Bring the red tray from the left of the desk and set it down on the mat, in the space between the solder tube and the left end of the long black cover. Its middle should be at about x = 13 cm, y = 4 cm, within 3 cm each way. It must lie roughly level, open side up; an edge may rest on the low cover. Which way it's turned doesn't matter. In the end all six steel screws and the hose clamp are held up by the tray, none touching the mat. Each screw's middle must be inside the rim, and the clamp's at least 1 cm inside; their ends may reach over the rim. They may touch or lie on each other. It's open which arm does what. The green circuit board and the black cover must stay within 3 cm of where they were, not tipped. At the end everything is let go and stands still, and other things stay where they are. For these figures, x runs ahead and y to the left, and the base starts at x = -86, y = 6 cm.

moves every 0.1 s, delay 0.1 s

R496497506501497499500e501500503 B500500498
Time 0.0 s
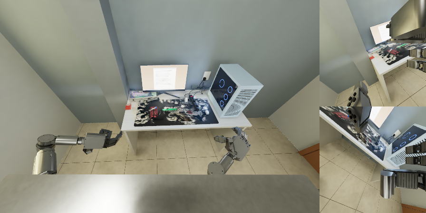C546 R618671338484570570402495482124e612634236 L410675346468549581594506533129e394630258 E500547

R485487524505489495500e503499510 L502499500
R470478543509480490500e506499519 L502499500
R453473555510471485500e509497528
R440477558509464481500e512495533
R433489552505460477500e514492537
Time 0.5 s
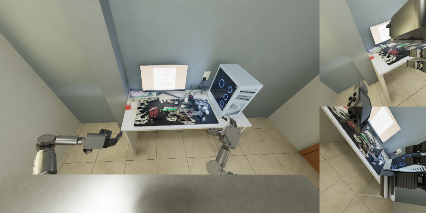C546 R600662359468566568419518445123e617633245 L410675346468549581594506533129e394630258 E500547

R435506542499460474500e515489538
R447524531494463472500e515486538
R466538521490468472500e514484536
R487545513487475473500e513484532
R504544509487482475500e511485526
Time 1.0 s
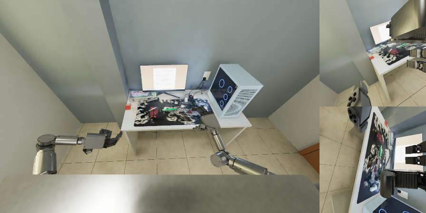C546 R577673373468586539476533409123e623627262 L410675346468549581594506533129e394630258 E500547

R512535506490489481500e507488520
R509520503494494489500e504492512
R502507501497498496500e502497505
hold
hold
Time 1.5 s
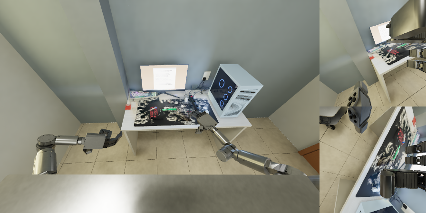C546 R581686375485596523497523403123e627623270 L410675346468549581594506533129e394630258 E500547

R498499500
R498499500
hold
B505502499
B509505499
B513507499
B516509499
B517510499
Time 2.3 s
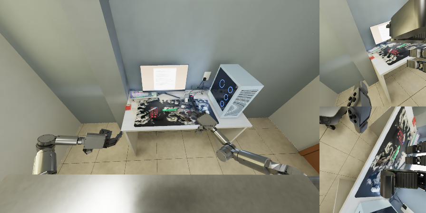C546 R580686376485596523497523403123e627623271 L410675347468549581594506533129e394630259 E500547

B518510499
B518510498
B518510498
B518510498
B518510498
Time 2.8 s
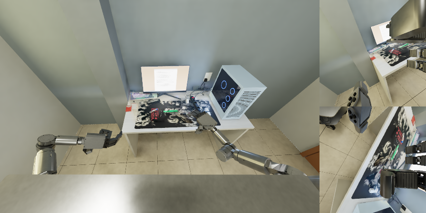C547 R573684376485596523498523403123e620621271 L403673347468549581594506534129e387628258 E500547

B518510498
B518510498
B518510498
B518510498
B518509499
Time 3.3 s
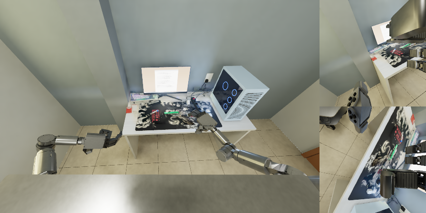C547 R575684375485596523495523403123e619620269 L404673350470549582595506531129e386628262 E500547

B518509498
B518510498
B518510498
B518510498
B518510498
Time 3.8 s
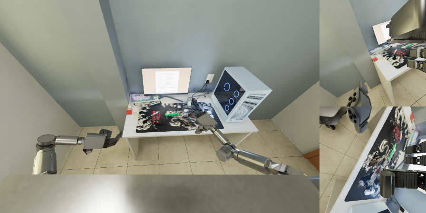C546 R571681376485596523497523403123e617618270 L400670347468549581594506533129e384625259 E500547

B518510499
B517510498
B517510498
B517510498
B518510499
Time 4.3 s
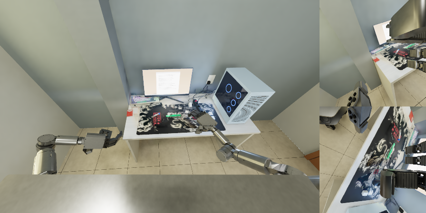C546 R574683377485596523497523403123e620619272 L403672348468549581594506533129e388627260 E500547

B518510499
B518510498
B518510498
B518510498
B518510498
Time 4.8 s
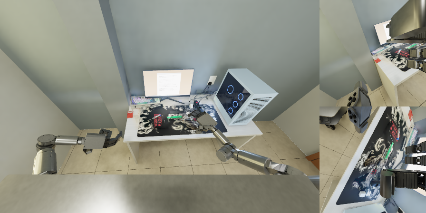C546 R575685377485596523497523403123e621621271 L404674349469549581594506533129e388629261 E500547

B518510498
B518510498
B518510498
B518510498
B518510498
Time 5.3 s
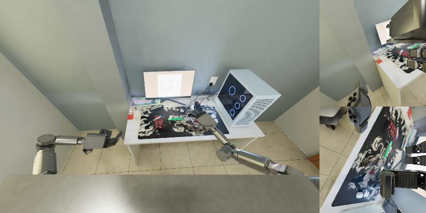C546 R577681376485596523497523403123e624617271 L406670347468549581594506534129e391625258 E500547

B518510499
B518510499
B518510498
B518510498
B517510498
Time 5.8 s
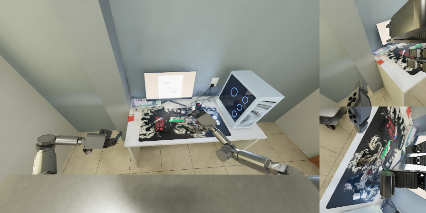C546 R580683376485596523496523403123e625620270 L409672349469549581594506533129e392627260 E500547

B517510498
B517509498
B518509498
B518509499
B518510498
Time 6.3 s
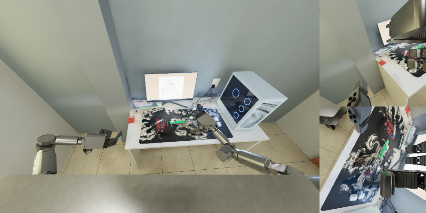C547 R576683372485596523498523403123e623620267 L405673343468549581594506534129e390628254 E500547

B518510498
B518510498
B518510498
B518510498
B518510499
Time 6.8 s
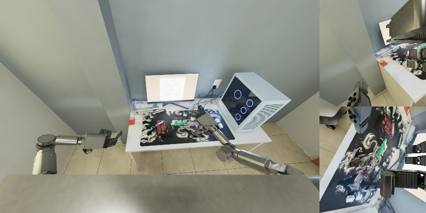C546 R573684379484596523499523403123e621620275 L402673348467549581594506535129e388628259 E500547

B518510499
B518510498
B518510498
B518510498
B517510498
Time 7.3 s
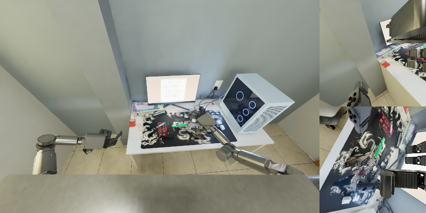C547 R571684373485596523497523403123e617620268 L400673345468549581594506533129e384628256 E500547

B517510498
B517510498
B518510499
B518510499
B518510498
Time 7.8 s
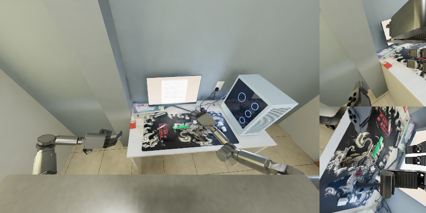C546 R576682380485596523497523403123e622619275 L405671352469549581594506533129e389626264 E500547

B518510498
B518510498
B518510498
B518510498
B518510498
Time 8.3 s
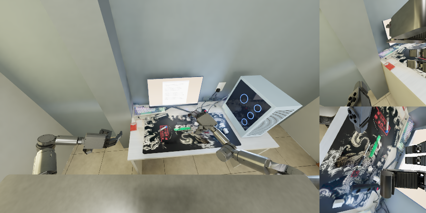C546 R572684376485596523496523403123e617620271 L401673350469549581594506532129e384628261 E500547

B518510498
B518510499
B518510499
B518510498
B518510498
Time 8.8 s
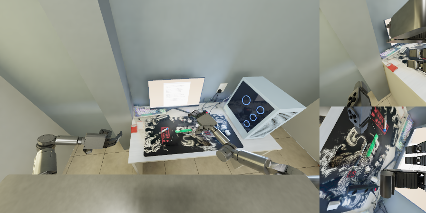C547 R570682376485596523496523403123e615619271 L399672350469549581594506532129e382627261 E500547

B517510498
B517510498
B517510498
B518510498
B518510499
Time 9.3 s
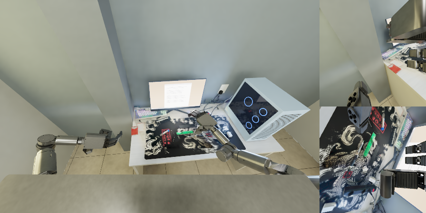C547 R576684373485596523498523403123e624620268 L406673343467549581594506534129e391628254 E500547

B518510498
B518510499
B518510498
B518510498
B513508499
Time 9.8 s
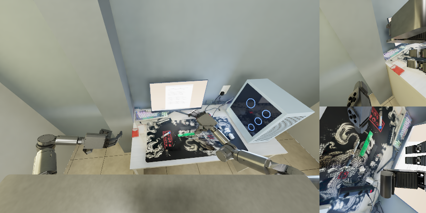C547 R575682376485596523497523403123e621619271 L404672348468549581594506533129e388627259 E500547

B509505499
B505503499
hold
hold
hold
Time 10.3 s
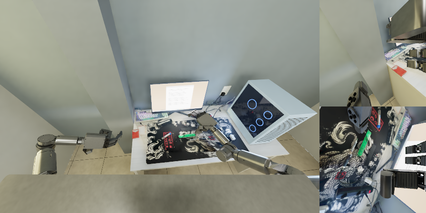C546 R578682373485596523495523403123e622618267 L406671348470549582595506532129e389626259 E500547

hold
L504502504499499499492
L508505508497499498492
L510505509497499498500
L510505509497498498500
L509505509497498498500
L509505509497499498494
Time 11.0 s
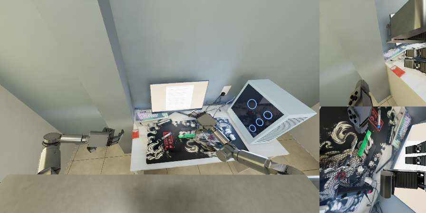C546 R578682373485596523496523403123e622618267 L410673351469554578594505534118e391625263 E500547

L510505509497498498494
L510505509497498497500
L510505509497499497500
L510504509497499498500
L510504509497498498500
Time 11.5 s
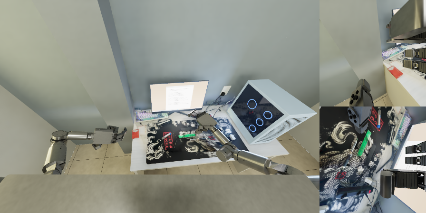C546 R578682373485596523496523403123e622618267 L415676355469560574593503536111e393622268 E500547

L510505509497498498500
L509505509497498498500
L509504509497499498495
L509504509497499498495
L509505509497498498500
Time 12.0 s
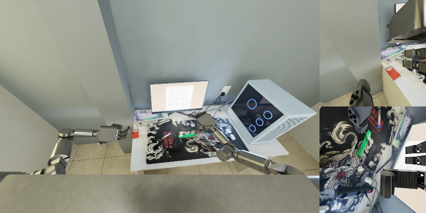C546 R578682373485596523496523403123e622618267 L420679360470566569592501539108e395620274 E500547

L510505509498498498500
L510505509497498498500
L510504510497498497500
L510504510497499497500
L509504509497499498500
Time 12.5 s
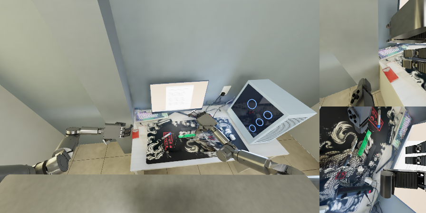C546 R578682373485596523496523403123e622618267 L426682364471571564591499542106e396615281 E500547

L509504509497498498494
L509505509497498498495
L510504509497499498500
L509504510497499498500
L509504510497498498500
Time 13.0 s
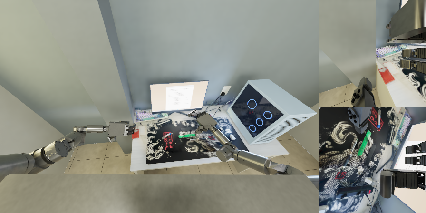C546 R577681374485596523496523403123e623619267 L432685368472576559590498544099e395607291 E500547

R500503500e508514493 L509506510497498498500e495493518
L510504510497498497500
L509506510498499498500
R501498499 L509506508497499498494
R500495499 L509507509497498498494
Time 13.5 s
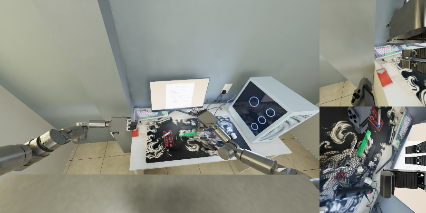C547 R574678374484596523498523403123e626623265 L433683371472580553587498550099e392602294 E500547

R500494499 L510507510497498498500
R499493500 L510507509497499498500
R500493499 L510507509497499498500
R500492499 L510507509497498497500
R500491499 L510507509498498497500
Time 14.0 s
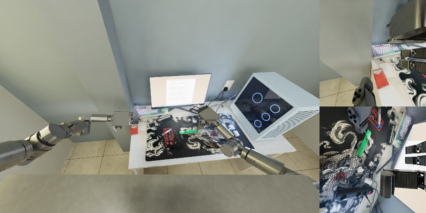C548 R577676376485596523497523403123e632631262 L441683378474584547585497552093e397605300 E500547

R500490499 L508507508498499498500
R501491499 L507508507497499499500
R500491499 L507510508498499498500
R500490499 L508511507498499498500
R501491499 L508512507497499498500
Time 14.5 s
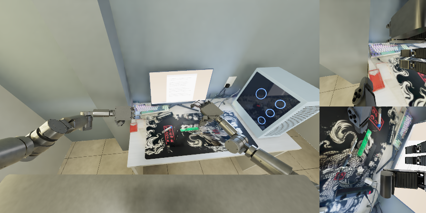C547 R575657375485596523497523403123e630624257 L444669379477588542584497554093e397594301 E500547

R501491499 L507511508497498498500
R501491499 L508512507497498498500
R501490499 L508511507498499498500
R502491499 L506512506
R502491499 L504514505
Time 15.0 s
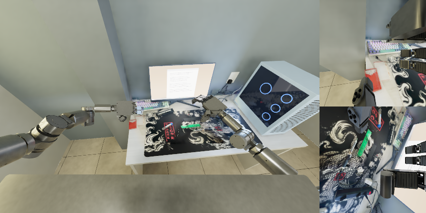C546 R573646375485596523497522403123e626626255 L446662384478590537582496556093e397591303 E500547

R502491499 L504515504
R502490499 L504514504
R502490499 L503512503
R502491499 L502510503
R501491499 L503509503
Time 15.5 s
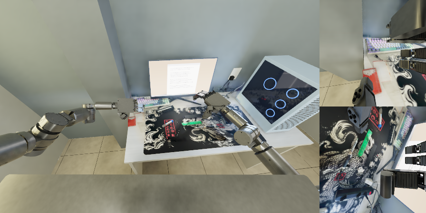C547 R574635377485596522498522403123e624626258 L448658386478590537582496557093e399588305 E500547

R501494499 L502510503
R501494499 L502508502
R501492500 L502505501
R501495500 L501506501
R501495499 L501506501
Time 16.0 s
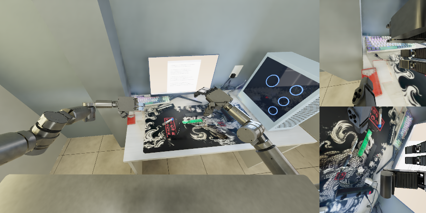C547 R574630376485596522498522403123e621626257 L449655388478590538582496557093e399587306 E500547

R500495500 L501506501
R500498500 L501506501
R501497500 L500504500
R501497500 L500504500
R500497500 L501504501
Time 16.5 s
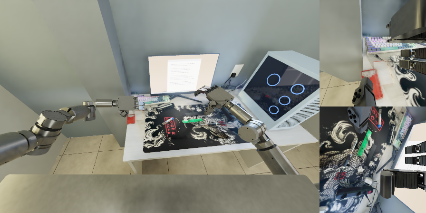C546 R576622373485596523497522403123e622622255 L451651387478590538582496556093e401582305 E500547

L501505501
L500503501
L500503501
L501504500
L501503500
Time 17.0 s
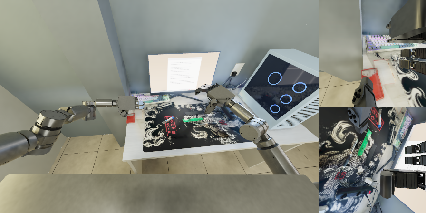C546 R572621376486596523496522403123e615623258 L447652391478590538583496555093e395583309 E500547

L500502500
L500502501
L500503501
L500504501
L500503500
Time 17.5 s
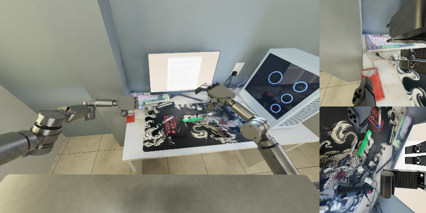C546 R572620376485596523496522403123e615623258 L447652391478590538583496555093e395583310 E500547

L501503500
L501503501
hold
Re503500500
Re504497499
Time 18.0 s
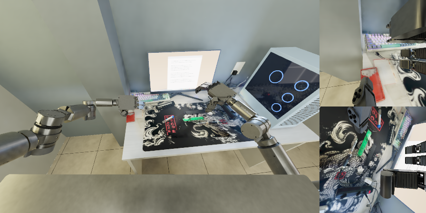C546 R580617375484596523498522403123e625623259 L455651388478590538582496557093e405582306 E500547

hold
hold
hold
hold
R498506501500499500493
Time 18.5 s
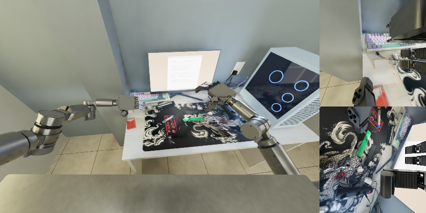C546 R580617375484596523497522403123e625623259 L455651388478590538582496557093e405582306 E500547

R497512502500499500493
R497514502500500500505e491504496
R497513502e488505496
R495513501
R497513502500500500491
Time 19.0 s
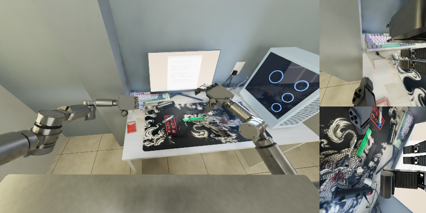C546 R579622376485596524498524403114e624623258 L455651388478590538582496557093e405582306 E500547

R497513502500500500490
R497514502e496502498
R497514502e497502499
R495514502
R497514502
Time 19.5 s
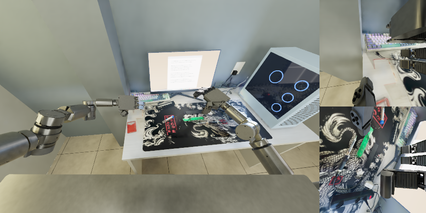C546 R577629378485596524498524403102e624623258 L455651388478590538582496557093e405582306 E500547

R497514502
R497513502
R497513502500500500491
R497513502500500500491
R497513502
